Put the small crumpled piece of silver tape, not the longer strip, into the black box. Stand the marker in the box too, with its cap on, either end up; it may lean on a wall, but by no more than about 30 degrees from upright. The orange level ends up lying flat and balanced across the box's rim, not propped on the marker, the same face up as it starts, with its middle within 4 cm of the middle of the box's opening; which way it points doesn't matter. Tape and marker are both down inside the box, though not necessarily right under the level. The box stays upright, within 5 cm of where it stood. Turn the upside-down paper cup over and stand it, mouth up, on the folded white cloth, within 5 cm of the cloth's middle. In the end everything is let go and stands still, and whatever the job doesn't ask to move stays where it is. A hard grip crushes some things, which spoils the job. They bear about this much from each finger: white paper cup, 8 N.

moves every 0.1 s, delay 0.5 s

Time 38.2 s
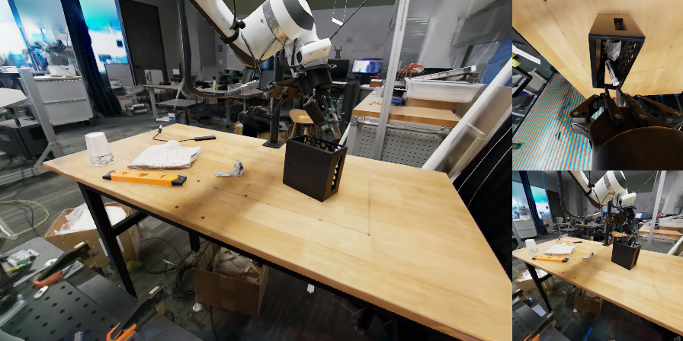C526 R550540383533583456571509570024e448456327

R444500507509494510540
R453497504508495509540
R451495504508495509540
R449495505508495509536
R443496507509495510528
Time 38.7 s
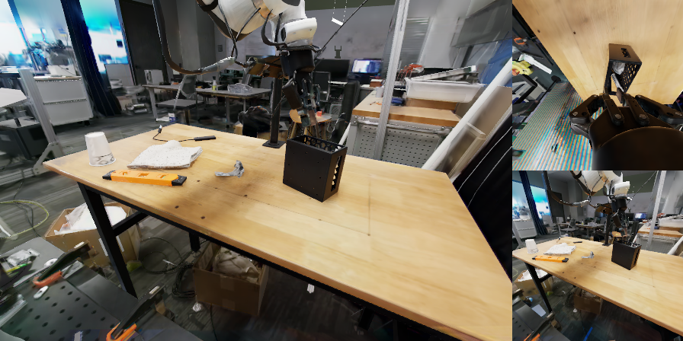C526 R533536387524591467567510574035e441447320

R452496505508495508519
R451495505508495508511
R449495505508495508500
R444496506508494509500
R453495504507495508500
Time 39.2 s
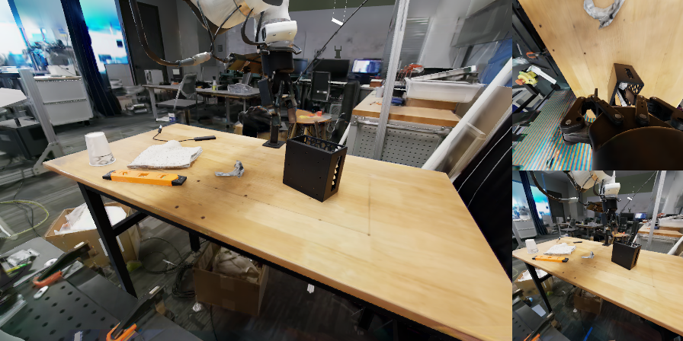C526 R518537391517595474563509577077e437443315

R452495504507495508500
R450495505508495509500
R446496507509494510500
R455495504507495508500
R454494504507495507500
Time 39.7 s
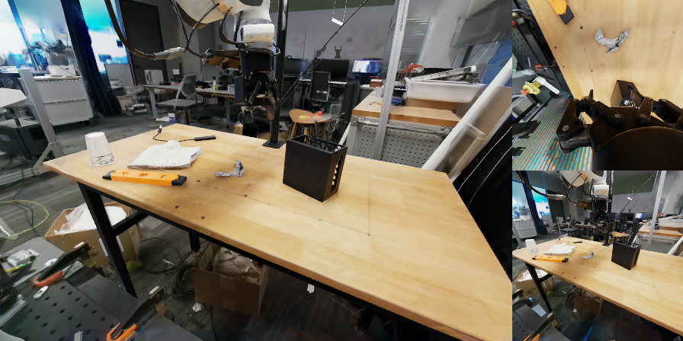C526 R504538394511597481560509579088e432440311

R451494505508495508500
R445495507509495509500
R454495504507495508500
R454494504507495508500
R452495505507495508500
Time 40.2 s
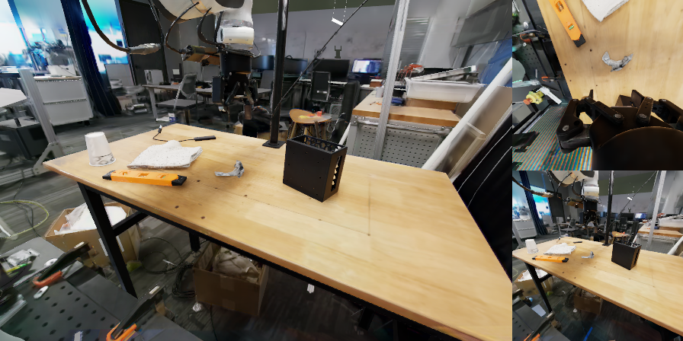C526 R489539397504599487557508582088e428437307

R447495507508495509500
R456494504507495507500
R455494504507495507500
R453494505508495508500
R448495507508495509500
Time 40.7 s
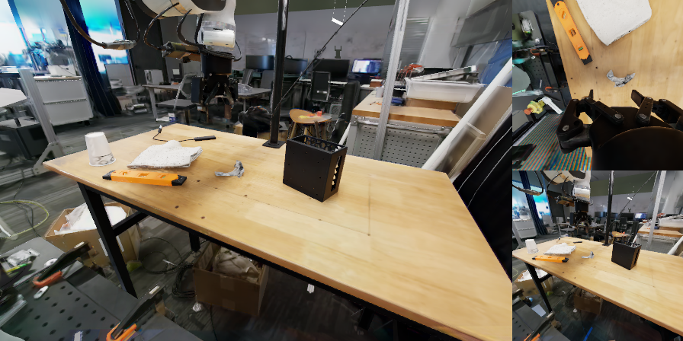C526 R473540401495600494553508584088e424435304

R457494504507496508500
R456494504507495508500
R454494505507495508500
R448495507508495509500
R457494505507496507500
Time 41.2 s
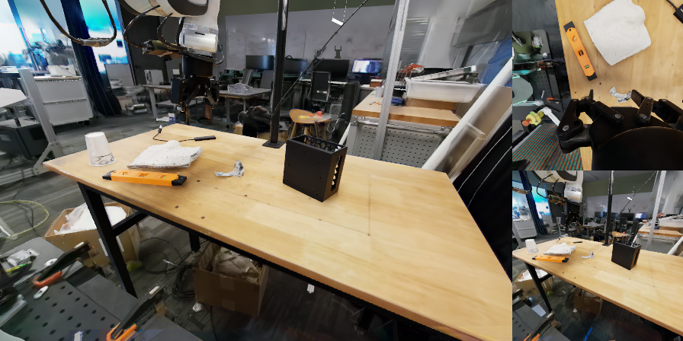C526 R458541405487599500549507587088e421434302

R456494505507496507500
R454494505507495508500
R449494506508495509500
R458494504507496508500
R458494504506496508500
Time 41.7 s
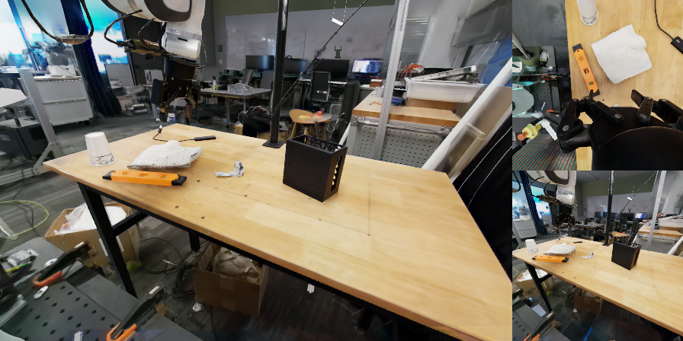C526 R443542408478597504546506589088e418434301

R456494505507496508500
R450494507507495509500
R458494505506496507500
R457494506506496507500
R456495507507496508500
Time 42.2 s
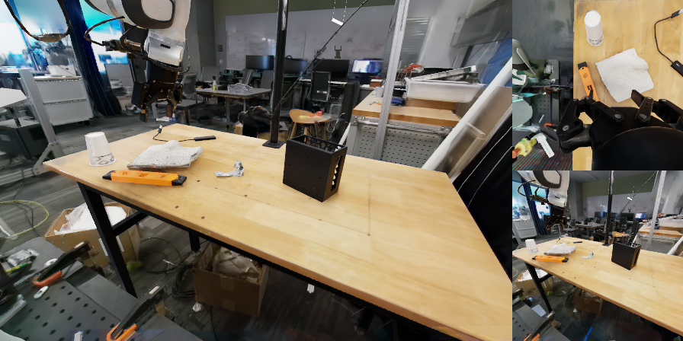C526 R428542412469595508542506591088e416434300

R451495509507495510500
R460496506506496508500
R459497508506496508500
R457499510507495509500
R451500511507495510500
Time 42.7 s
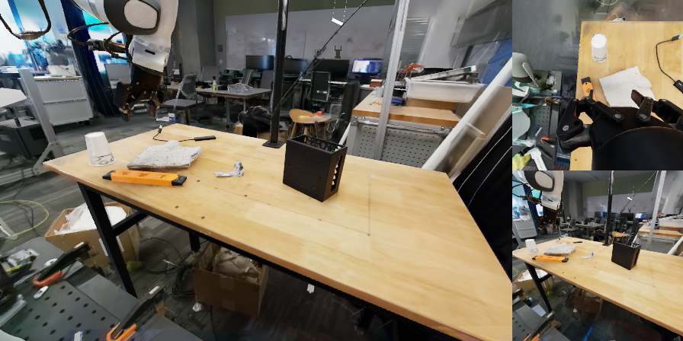C526 R413543415461591511538505592088e415434301

R460500509506496508500
R461503509506496509500
R462504509506495510500
R464506509506495511500
R469505509505496509500
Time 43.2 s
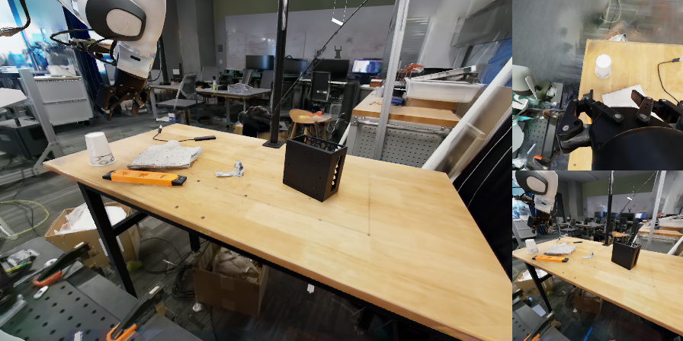C526 R400543417453587514534504594088e413434302

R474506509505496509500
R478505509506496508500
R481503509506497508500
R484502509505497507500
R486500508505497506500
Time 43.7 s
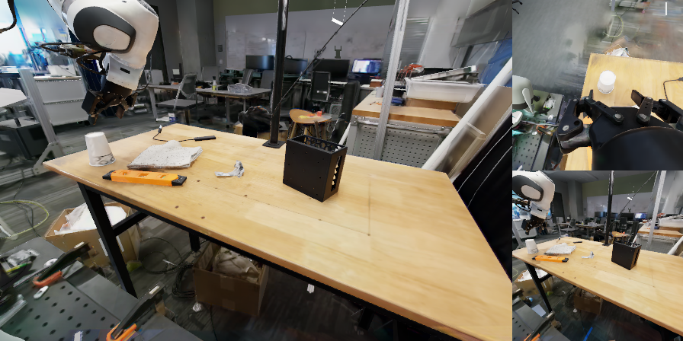C526 R387546419443581515530503595088e413435305

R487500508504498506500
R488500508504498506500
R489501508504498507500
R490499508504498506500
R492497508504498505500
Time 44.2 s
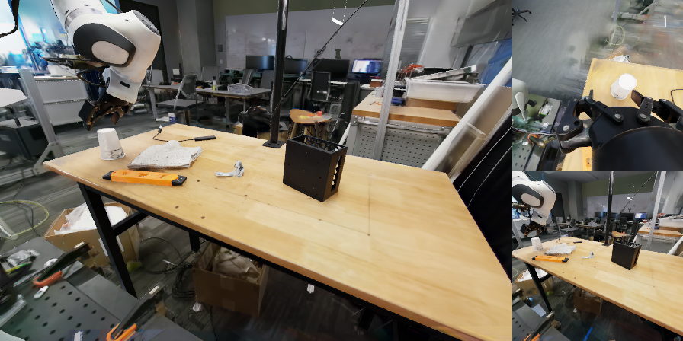C526 R382550420437576515526502597088e414437310

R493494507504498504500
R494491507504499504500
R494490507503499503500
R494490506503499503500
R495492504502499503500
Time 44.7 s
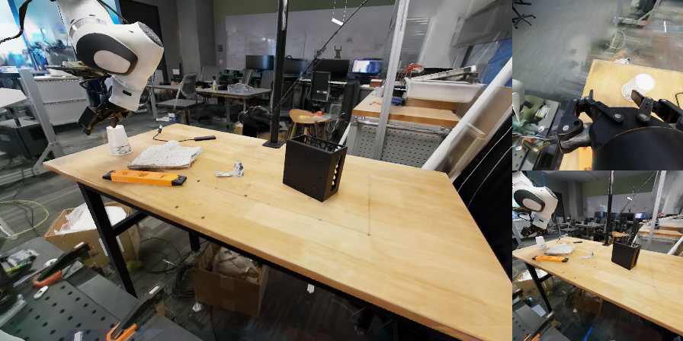C526 R380554420434573515525502597088e415438313

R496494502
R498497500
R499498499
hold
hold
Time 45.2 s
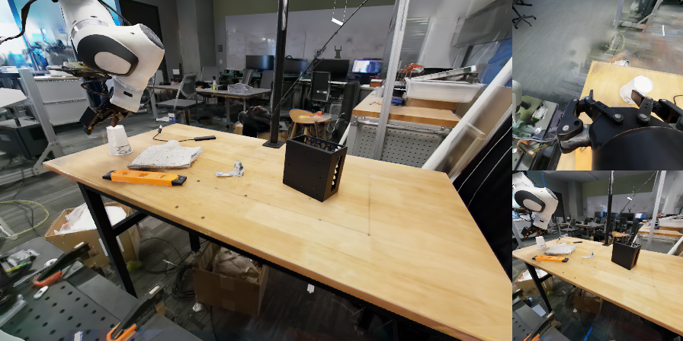C526 R379552422432572517524500597088e416438313

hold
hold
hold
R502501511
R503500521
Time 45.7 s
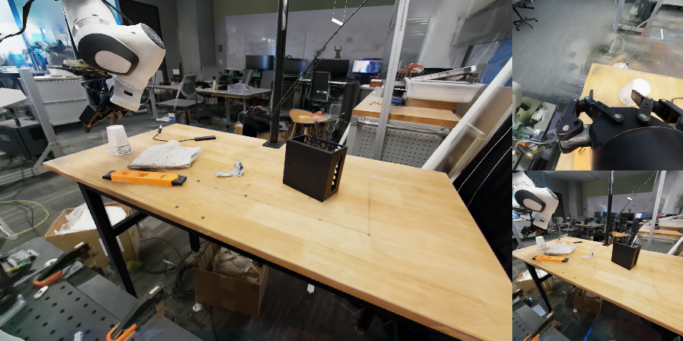C526 R378551422431571516523500597088e416438313

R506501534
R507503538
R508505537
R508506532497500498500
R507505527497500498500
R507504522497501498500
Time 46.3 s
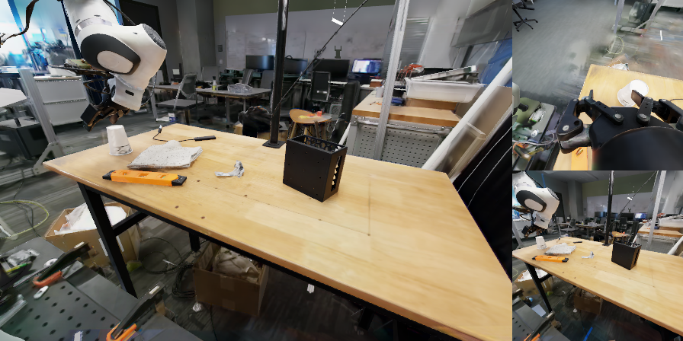C526 R378550426430570518523499597088e417439316

R506503517497501498500
R506503513497500498500
R505503510497500497500
R505503509496500497500
R505504509496500497500
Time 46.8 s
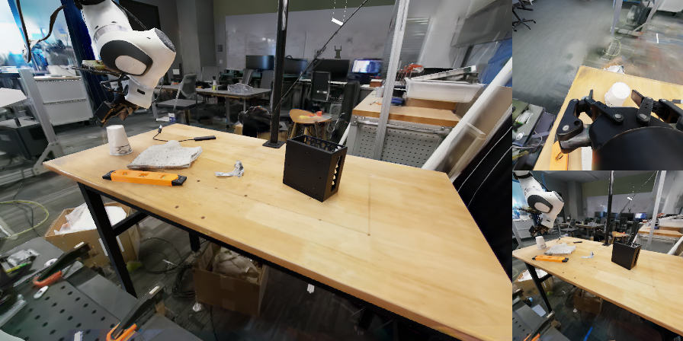C526 R380551438430569518523498597088e420444324

R505504509496500497500
R504504506497500497500
R503504503497501497500
R503504500497501497500
R503504499497500497500
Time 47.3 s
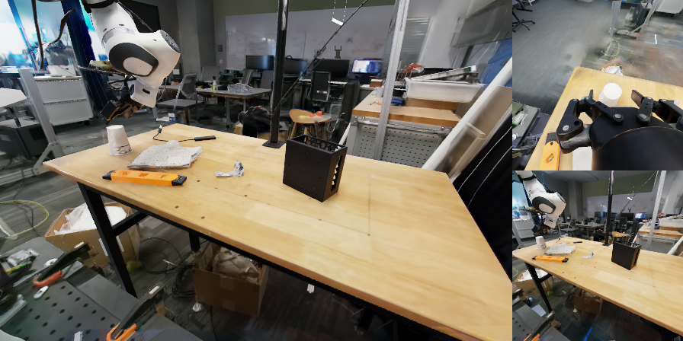C526 R381550443429568518523498597088e421446328

R503503499497500497500
R503503499497500497500
R502503499497501497500
R500502499498500498500
hold
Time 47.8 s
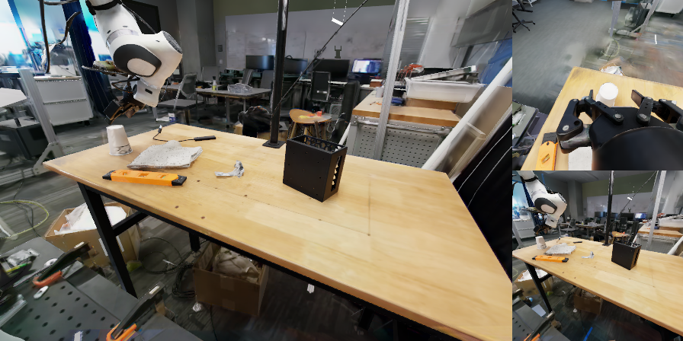C526 R381551445429568518523498597088e422447329

hold
hold
hold
hold
hold
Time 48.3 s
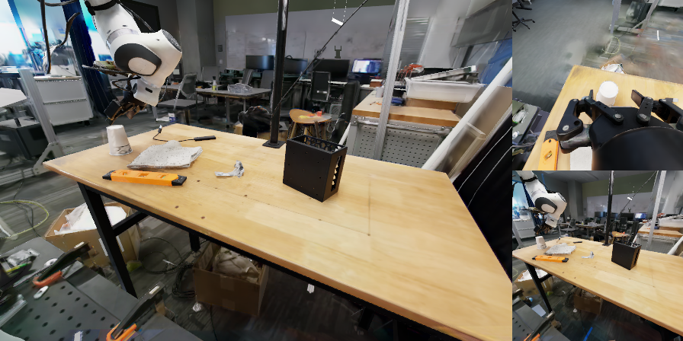C526 R382551445431570517523500597088e421448329

hold
R498502500
R496504501
R495505501
R494507502
R494508503
R495508504
R495508505
R495509506
R496508506
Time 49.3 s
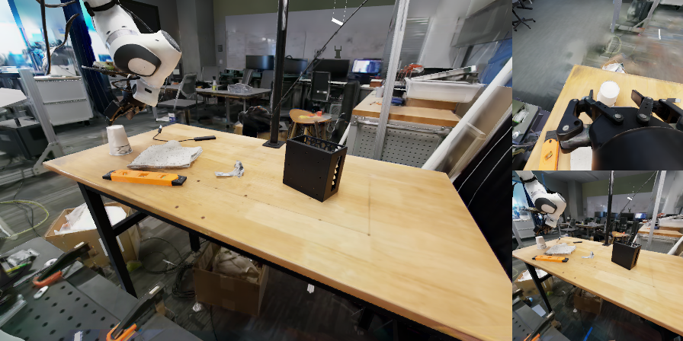C526 R381552444431571516523501597088e421448330

R496509506
R496510507502502499500
R497509507502502499500
R496510507503502499500
R496510507503502499500
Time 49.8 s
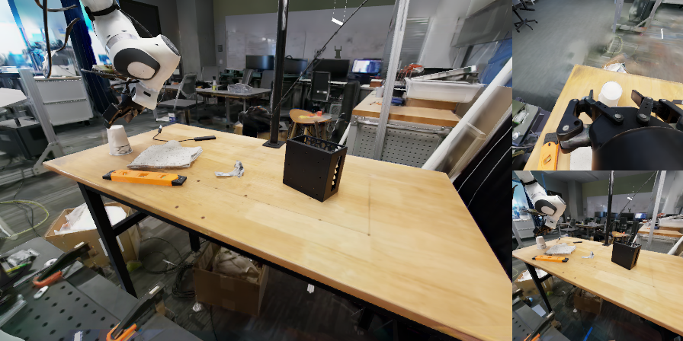C526 R379555444430570514522502598088e421449331

R497509507503501499500
R497510506503501499500
R497510506503501500500
R498510506503501500500
R498510506504501500500
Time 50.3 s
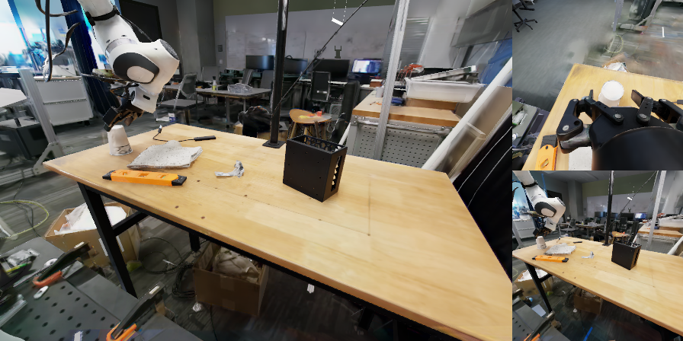C526 R378558444431571514522503597088e421450333

R498510507504501499500
R497509507504501500500
R497509507504501500500
R497510506504501500500
R497509506504501500500
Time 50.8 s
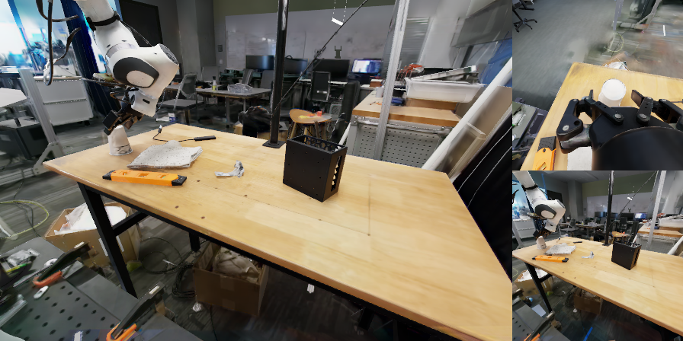C526 R378561444431571514523504597088e421451334

R497506506504501500500
R497504507505501500500
R497501507505501500471
R497501506505501500471
R497500506504501500474
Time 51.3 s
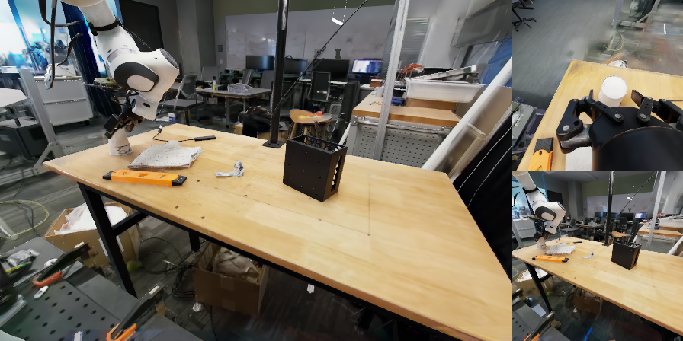C526 R378564444431571513523504597088e421453336

R497500506504501500483
R497500504503501501492
R498501502
hold
hold
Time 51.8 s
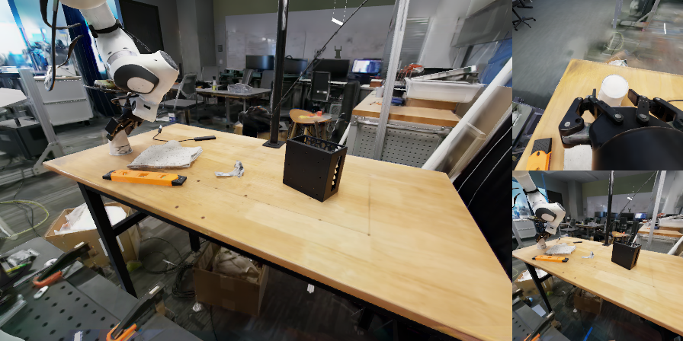C526 R378565445432572514523503597072e421453336

R502500498
R501499498
R501499498
R501499498
R501501498
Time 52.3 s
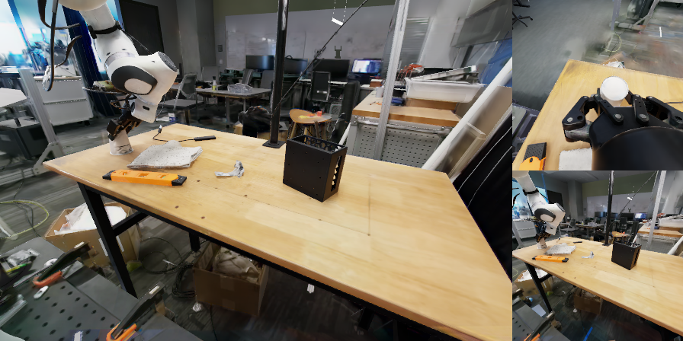C526 R377565446431571517524500597059e421453337

R500502498
R500504498
R500504499
R500505500
R500506501
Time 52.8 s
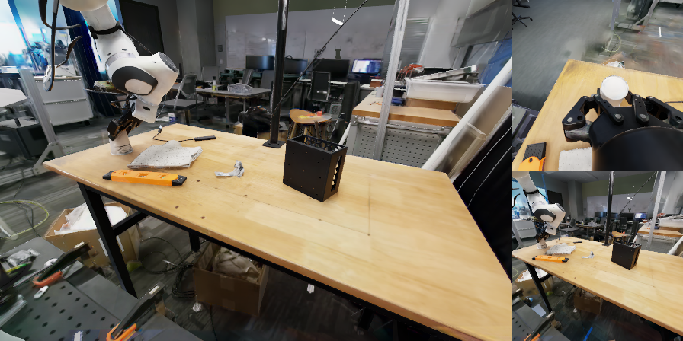C526 R377565446431571517524500597059e421454337

R500506501
R500506501
R499506501
R499507501
R499508501
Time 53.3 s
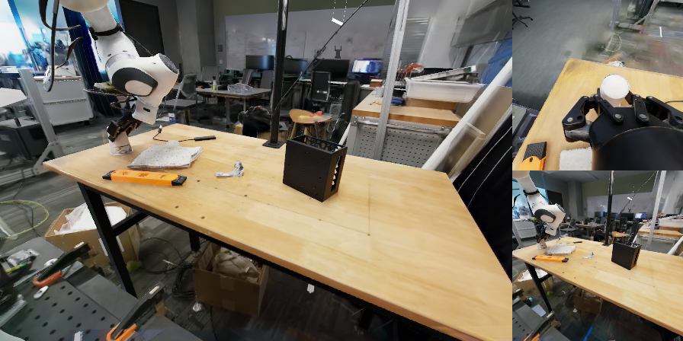C526 R377567446431571516524501597059e421454337

R500509501
R500500500
hold
hold
hold
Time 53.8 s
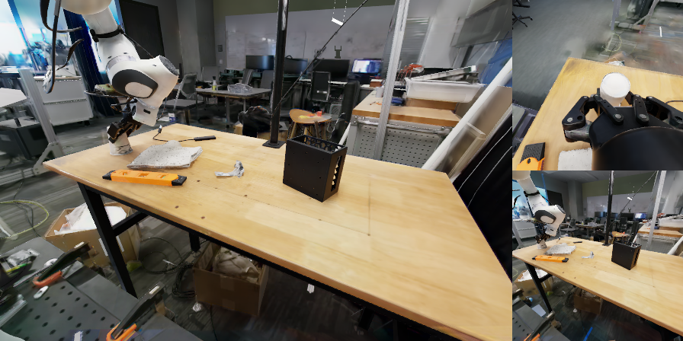C526 R377568446431571517524500597059e422454337

R500504500
R500507500
R500507500
R500507500
R500507500
R500507500
R502494499499500496500
R503480498498500493500
R514471491496500485500
R524462483494500478500
R534463475494501476500
R539468468494502477500
R541476464493502480500
R544483461493502481500
R545487460493502482500
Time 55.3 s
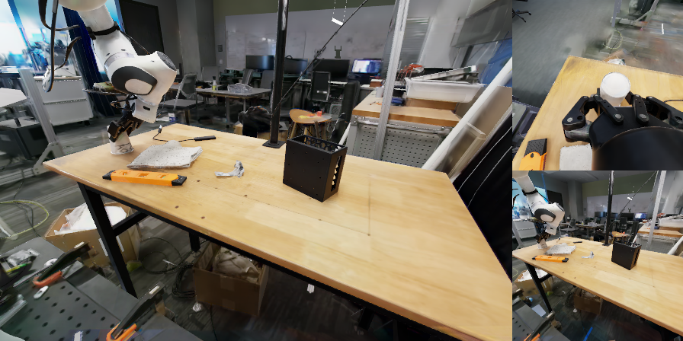C526 R380565445437577515522500597059e420452334

R545488459493502482500
R532488468494502487500
R531487468494502486500
R534487466494502485500
R540488463493502483500
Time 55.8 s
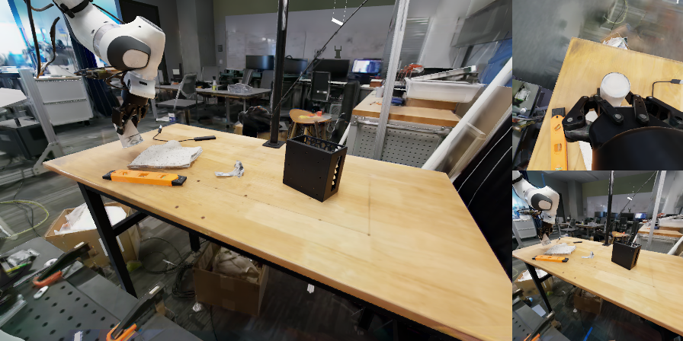C526 R392558438456589512522498597059e417444326

R530488469495502487500
R532487468495502487500
R535487466494502486500
R541488463494503483500
R532488470495503487500
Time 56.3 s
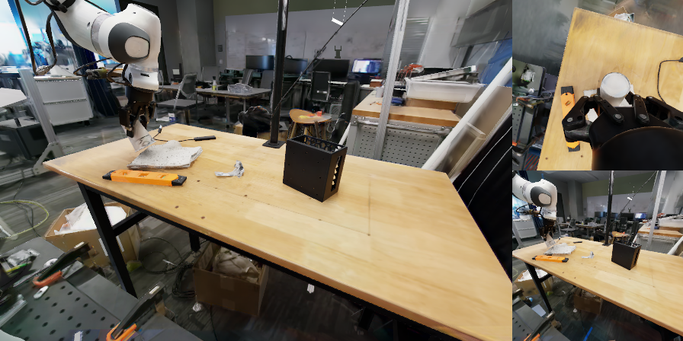C526 R405558430472596508522498598059e416440319

R532488469495503487500
R535488468495503485500
R542488464495503483500
R532487471496503487500
R533487469496503487500
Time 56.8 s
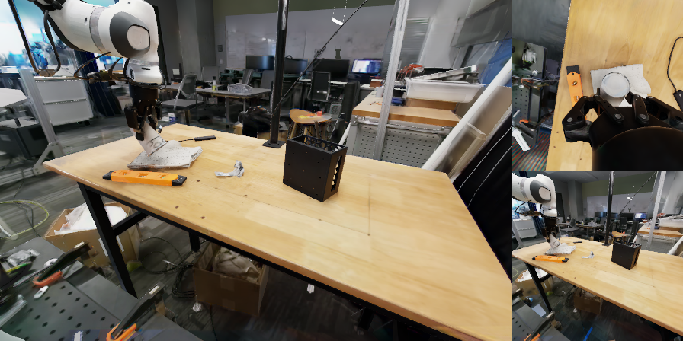C526 R419558420489599504521499598059e415438313

R537487468496503485500
R544488464495503483500
R534488471496503486500
R536488470496503486500
R539488469496503485500
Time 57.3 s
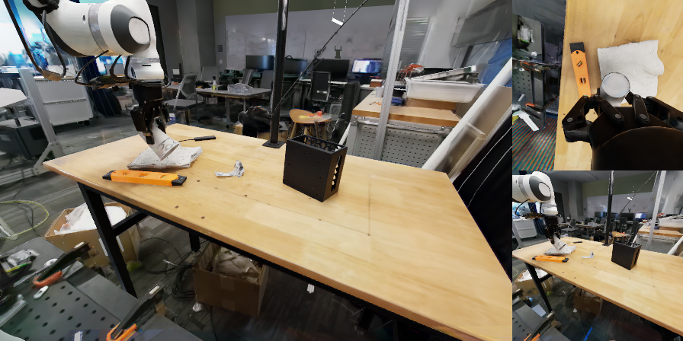C526 R429558413503600500521499598059e415436308

R546488465496503482500
R537488472498504486500
R537489471498504486500
R540489470498503484500
R546489467497503482500
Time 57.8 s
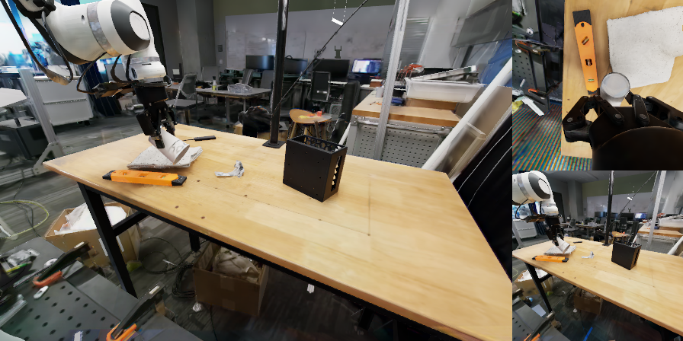C526 R441558404519598495520501598059e415435304

R536489473498503486500
R537490473498504486500
R540490472498503484500
R547491468498503482500
R537490474499503485500
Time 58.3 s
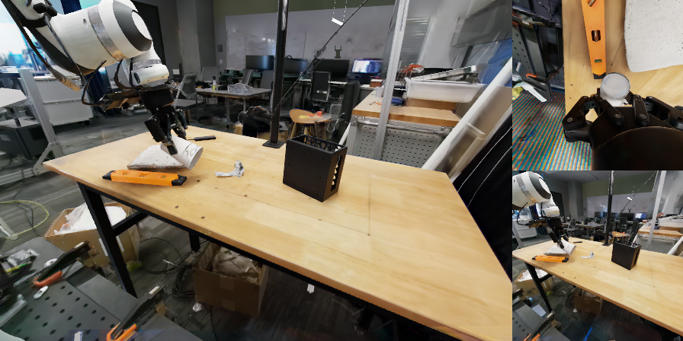C526 R452559396533594492520501598059e415434301

R537493474499503485500
R539496474499503483500
R543499472498503481500
R541506474498503480500
R536511480498503481500
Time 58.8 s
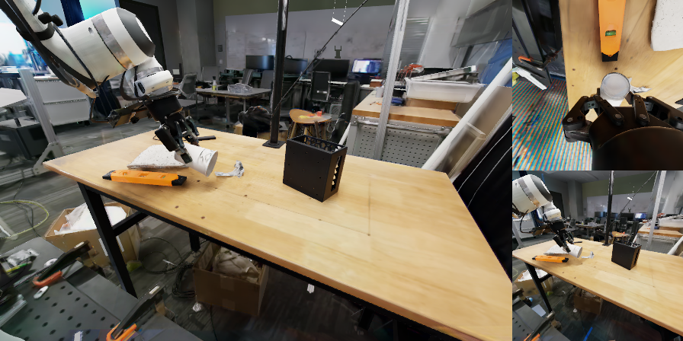C526 R464561388547587489520502598059e416434300

R531512486498503483500
R526509492499503486500
R523506496500502488500
R520503500500502489500
R519500501501502489500
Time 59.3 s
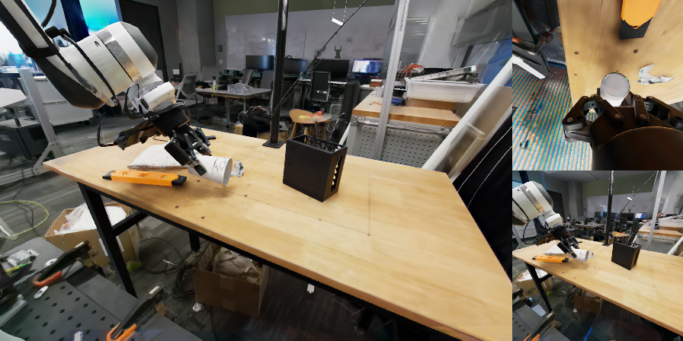C526 R476565378563576485521502598059e418434302

R518499503501502489500
R517496505501502490500
R515496507501501491500
R514497507501501491500
R514500507501501491500
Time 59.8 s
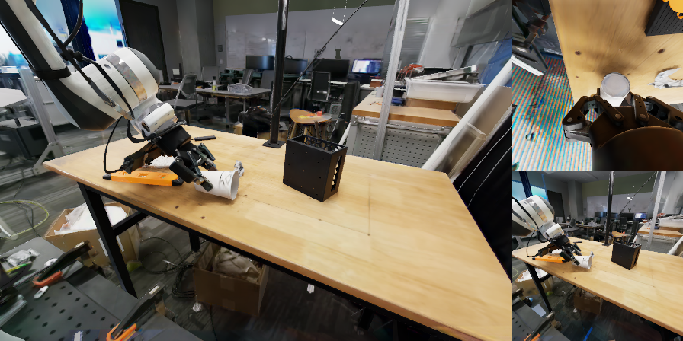C526 R479572374569570483521503598059e419436308

R513500507502501492500
R513500507502501493500
R513500507502501494500
R513499507502501495500
R513499507502501495500
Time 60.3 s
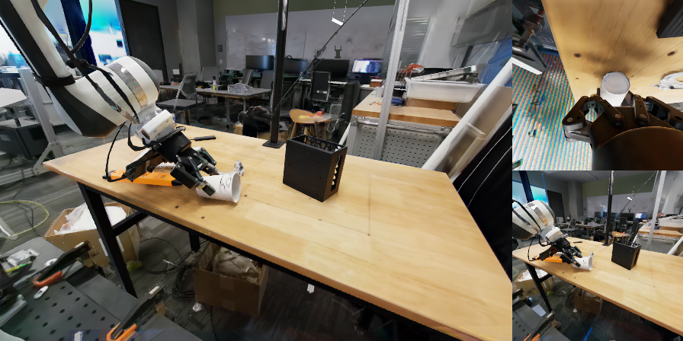C526 R480573373573566482522503598059e420437311

R513499507502501495500
R513499507502501495500
R513499507502501495500
R513499507502502495500
R507499504501501498500
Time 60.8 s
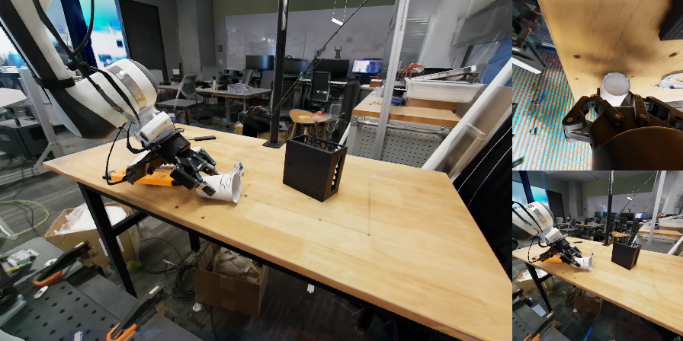C526 R480574373575564482522502598059e420438312

R500499500500500500500
hold
R500499500500500500529
R500499500500500500529
R501498500500500500527
R503495502501500499518
R504494503501501499509
R504494503
R504494503
R504495502
R503496500
